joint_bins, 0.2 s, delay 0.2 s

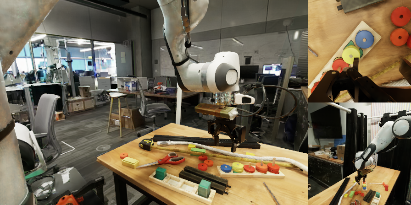R joints -1 36 0 -107 -4 143 8, 638 -26 85, -1 -5 -100, 11 99 -5, 62. Camera 58 -301 387, 64 74 -20, 76 -65 -2

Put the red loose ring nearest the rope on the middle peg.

136 129 129 132 118 120 115 195
